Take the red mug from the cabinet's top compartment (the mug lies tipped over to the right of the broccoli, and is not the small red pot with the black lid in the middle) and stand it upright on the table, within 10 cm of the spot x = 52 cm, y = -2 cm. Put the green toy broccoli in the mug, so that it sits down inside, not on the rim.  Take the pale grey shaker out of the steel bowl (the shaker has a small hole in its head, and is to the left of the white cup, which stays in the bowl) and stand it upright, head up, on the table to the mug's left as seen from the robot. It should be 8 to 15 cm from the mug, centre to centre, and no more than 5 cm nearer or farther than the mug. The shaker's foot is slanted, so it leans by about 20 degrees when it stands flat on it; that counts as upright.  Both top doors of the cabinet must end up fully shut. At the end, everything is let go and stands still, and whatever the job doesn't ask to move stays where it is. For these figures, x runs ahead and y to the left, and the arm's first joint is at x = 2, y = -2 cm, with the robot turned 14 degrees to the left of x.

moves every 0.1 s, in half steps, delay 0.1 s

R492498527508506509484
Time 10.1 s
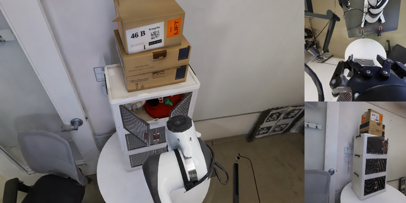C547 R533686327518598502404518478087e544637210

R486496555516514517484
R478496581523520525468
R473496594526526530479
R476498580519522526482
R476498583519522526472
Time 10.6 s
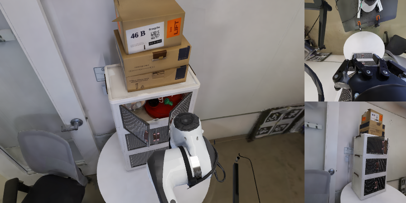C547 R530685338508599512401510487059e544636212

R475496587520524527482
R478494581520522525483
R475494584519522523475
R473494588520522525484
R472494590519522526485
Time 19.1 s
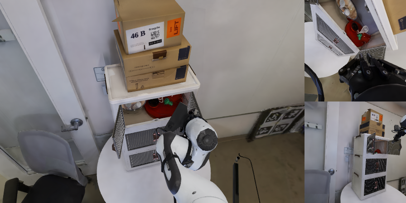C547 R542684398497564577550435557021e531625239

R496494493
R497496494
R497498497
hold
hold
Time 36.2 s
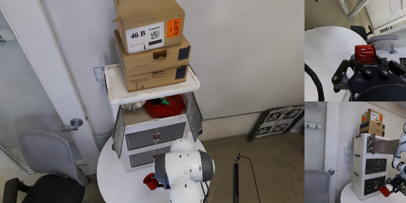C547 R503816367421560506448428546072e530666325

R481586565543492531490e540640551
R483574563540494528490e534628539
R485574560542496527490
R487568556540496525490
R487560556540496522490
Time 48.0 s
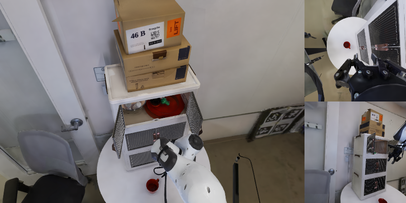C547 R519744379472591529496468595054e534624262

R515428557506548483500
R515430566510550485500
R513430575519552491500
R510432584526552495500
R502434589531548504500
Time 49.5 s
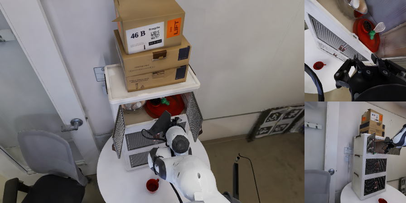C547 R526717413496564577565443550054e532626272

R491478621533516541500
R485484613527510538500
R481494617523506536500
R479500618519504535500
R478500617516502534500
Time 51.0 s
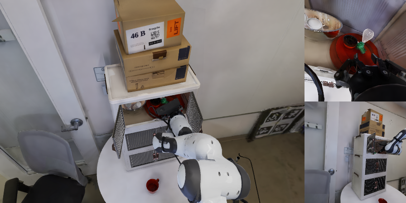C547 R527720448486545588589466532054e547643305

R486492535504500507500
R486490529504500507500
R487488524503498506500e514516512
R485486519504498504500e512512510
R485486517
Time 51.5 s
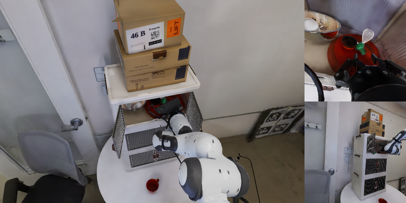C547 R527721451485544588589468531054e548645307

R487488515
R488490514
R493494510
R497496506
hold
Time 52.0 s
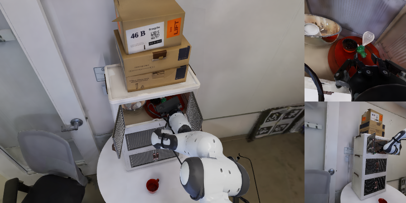C547 R525720453483542589590469532054e549646308

hold
hold
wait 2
R501506507489500502493
R504512513481498504493
R505512517479498506495
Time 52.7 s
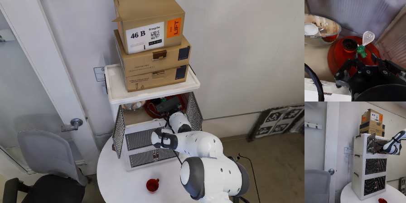C547 R525720454483544588590470533049e550647308

R507508519480498505496
R505508517481500507500
R502512517481500507500
R499514517481500507500
R501512516483500508500
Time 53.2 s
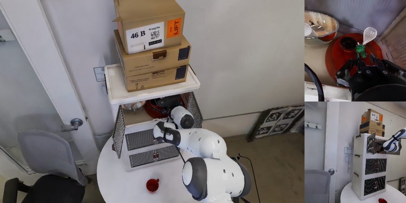C547 R526722456481555582589475537042e551647308

R501508513487500507500
R500506508494502505500
R500506506
R499506501
R499504501
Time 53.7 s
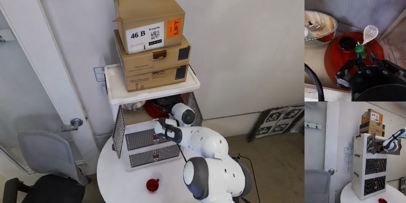C547 R526723458479558579590479539042e552647308

hold
hold
hold
hold
hold
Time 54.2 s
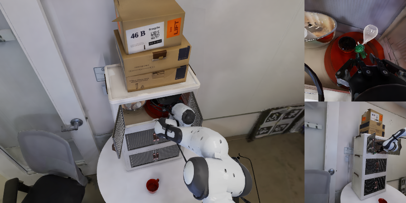C547 R526723458479558578590481538042e552647308

hold
hold
hold
hold
hold
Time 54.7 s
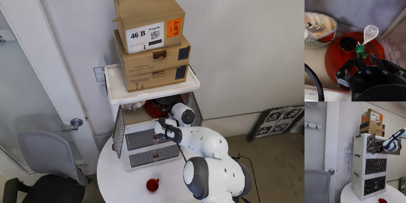C547 R526724458479558578590481538042e552648308

hold
hold
hold
hold
R500500500496494493500
R501498501493488484500
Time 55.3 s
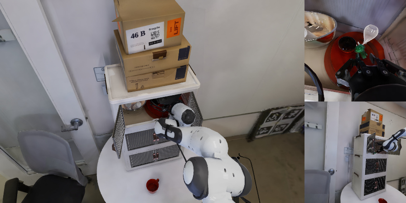C547 R526724458479559578590480539042e552648309

R504496504492482474500
R508494506492478469500
R508496506491478467500
R505498506491480470500
R503502506492484477500
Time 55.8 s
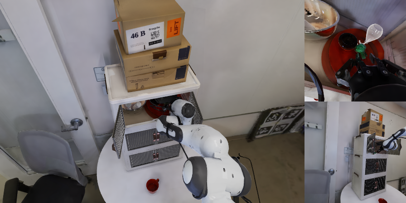C547 R527725460480566573582471549042e552648309

R498504507495488483500
R500504506498492489500
R500502503499494493500
hold
hold
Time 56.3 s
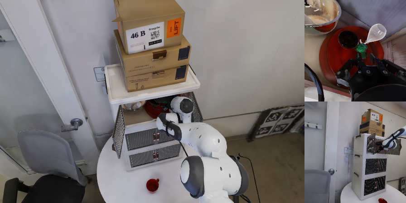C547 R527725461482570569578467553042e550648310

hold
hold
R501502504
R501504507
R501504507500500500460
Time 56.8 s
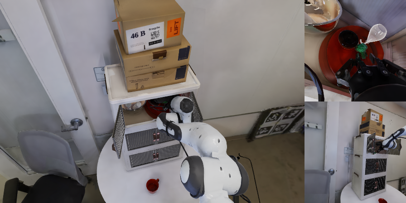C547 R527725461482570569576465555042e550648310

R500504506501500501460
R498502504501500501463
R497500503501500501473
R497500503501500501481
R497502503500500500493
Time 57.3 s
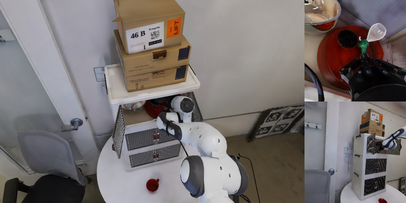C547 R527725461482570569576465555006e550649310

hold
hold
hold
hold
hold
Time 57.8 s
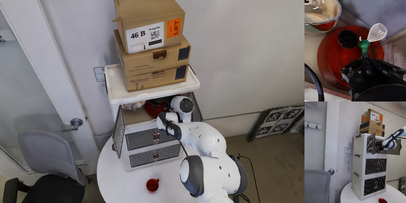C547 R527726462482570569576465555002e550649311

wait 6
R500486494508504509516
R499470490516510517516
R496464493523516528539
R492466488524518535530
R489472497521522540540
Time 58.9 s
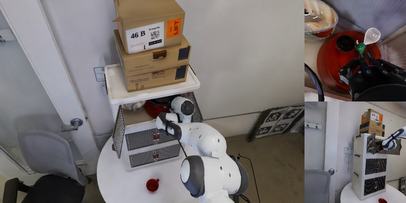C547 R527721463481563576581467548021e550649311

R486476505520524544536
R481480521514524544535
R476484530510522543526
R481486529505518534516
R481488535502512526507
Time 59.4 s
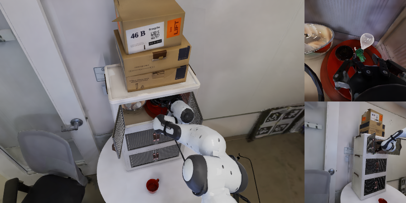C547 R525718466479550584593483534065e552652313

R483490535499510520500
R488492534498508516500
R492496529497506511500
R492500527497504508500
R494502525496504507500
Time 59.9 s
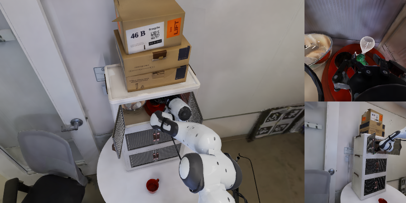C547 R522718471478549585595492529068e550655316

R494504522496504507500
R494502522494504505500
R495500515497502506500
R497498511
R500498506e491500503
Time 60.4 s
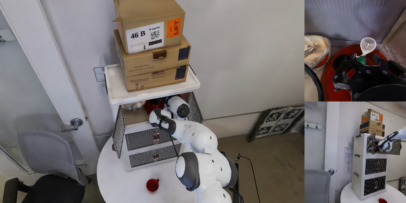C547 R521719474478550584596493528068e547657318

R500498503e490498501
R494494503
R489490502
R496494501
hold
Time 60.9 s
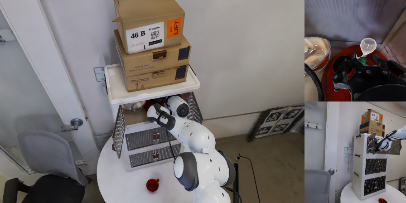C547 R520718475478550584596495528068e546657319

R506502497
R503502497
hold
hold
hold
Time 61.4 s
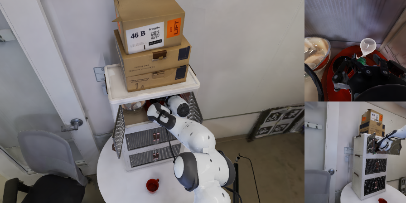C547 R521718475478550584596496528068e546657319

hold
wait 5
R504506499499502499500
R508512500
R511512500496502498500
R516512499
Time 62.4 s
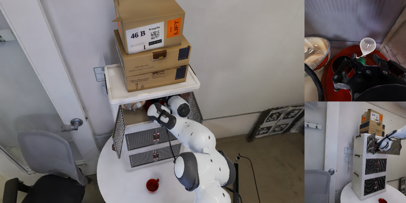C547 R521719475478550584596496528068e546657319

R519506496496504498500
R521500496
R517498495
R519496493
R520494492499504499500
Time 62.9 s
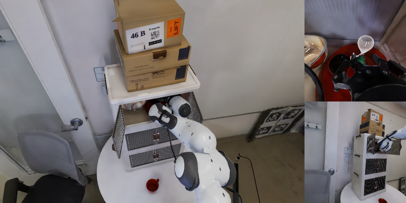C547 R524721475479551583596496527068e547658319

R523494489
R515494486
R509492483
R503492483
R502492484
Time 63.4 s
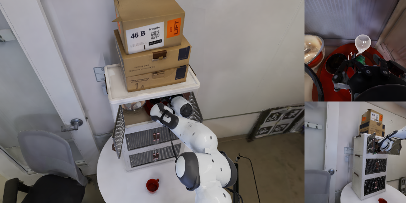C547 R526721475480551583597496526068e548657318

R502490484
R503490486
R502490487
R502494490
R502498493
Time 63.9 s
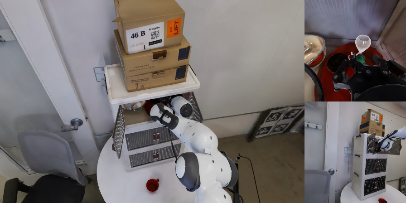C547 R526720473480552583597496526068e547656318

R503502497
R504502502
R503502503
R501500504
R498500504
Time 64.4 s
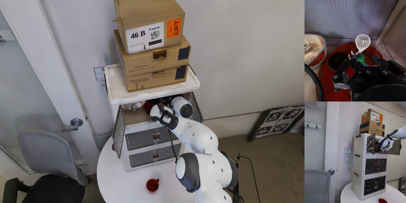C547 R527720472481552583597495526068e547655317

R498500504
R498498504
R498500504
R497500503
R497500503
R492500500500498497500
R489502497500496494500
R485504495500494494487
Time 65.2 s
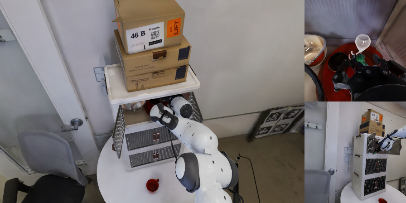C547 R526720472481552583597496525068e547655317

R483504494499492493487
R489510494499492490490
R492514494499492490500
R497516494497492491500
R499518496497492491500
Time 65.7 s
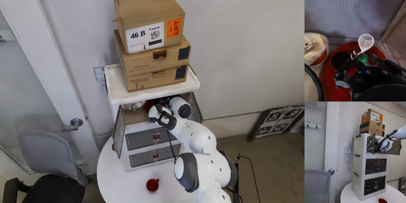C547 R524721472480553582596494527055e546655317

R500522497496494493500
R501520499497494494500
R500516500497494494460
R500512500499494496460
R499510501499494496460
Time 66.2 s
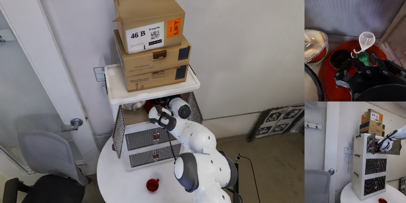C547 R524722471480554582596493528047e546655317

R499510501499494496469
R499510501499496496472
R500510500497496497472
R501510501499496499472
R501510501
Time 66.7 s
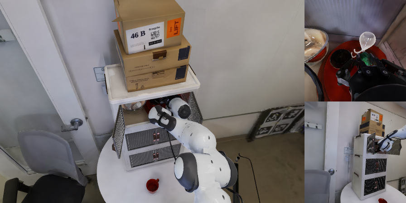C547 R524722471480554582595491529038e546655317

R501510501
R501510501
R501510501
R501510501
R501510501
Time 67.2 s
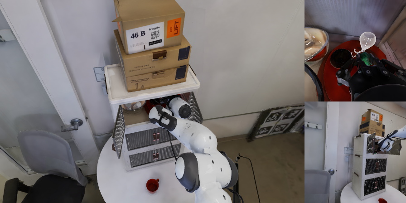C547 R524722471479554581595491531038e547655317

R501510501
R501510501
R500510500
R500510500
R500510500
R500510500
R500510500
R500510500
R500510500
R500510500
R500510500
R503494494507502502490
R503480489514504503490
R507474469524508505490
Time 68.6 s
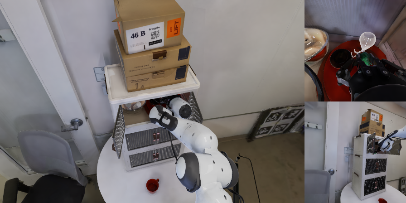C547 R524722471478553582595491531038e548656317

R510468449531512507490
R509470428530512505490
R508472413525512501490
R504468400516506491490
R500462392510500482490
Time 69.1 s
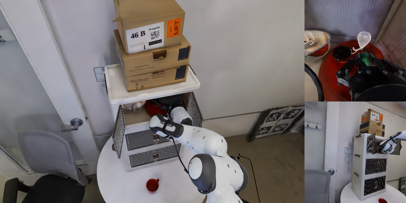C547 R526721464481541589597491524038e557656314

R495450384505496468490
R497438380503492456490
R497442401501496463490
R497438398500496459490
R502442394497498453490
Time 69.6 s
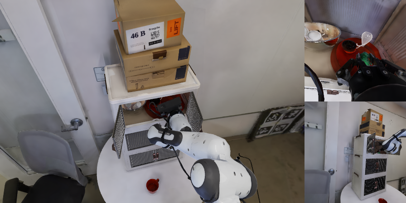C547 R524717450483541589592475529038e556647306

R508454410497500462490
R507454403496500460490
R506454395493500457490
R510460408494502464490
R506462398493500463490
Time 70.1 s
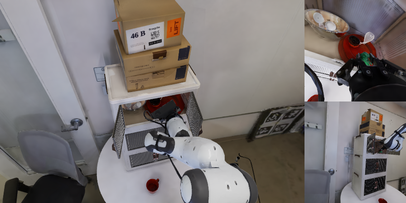C547 R523714437488548587582456535038e546636294

R503468390491498462490
R507472400491498464490
R505484397490496466490
R502492394487494466490
R503496404488496470490
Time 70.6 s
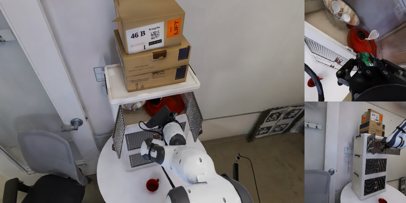C547 R520715423493557582570444545038e535628282

R503508404485494470490
R499516405484492471490
R497518412484492474490
R500526418482490475490
R501534422482488475490
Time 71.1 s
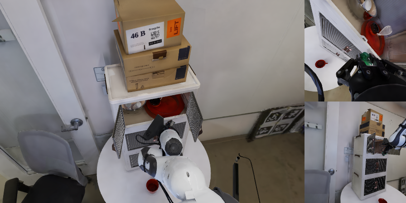C547 R518723408496569573556441559038e528625272

R503532434485490478490
R503540439482486481490
R504548446479484481490
R508540456482484484490
R505546465482482487490
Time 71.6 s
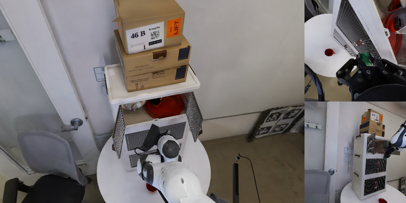C547 R516736397496580560542447574038e525625268

R504556472481480488490
R498552480483480491490
R495562489483478497490
R493568496482476498490
R493562504484478501490
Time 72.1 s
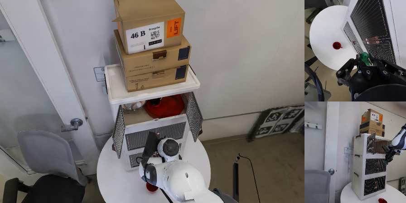C547 R515749390494589546527457586038e529626273

R490568510483478502490
R487572512484476504490
R487570515484476504490
R483576514486474505490e563540581
R480580514487474504490e558546582
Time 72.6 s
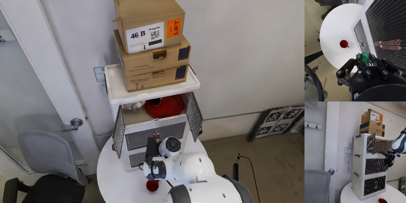C547 R512764387487594531512471595038e538630285

R478584512490472504490
R485560514494482503490
R487562512496482501490
R484564509497480497490
R481574507497476494490
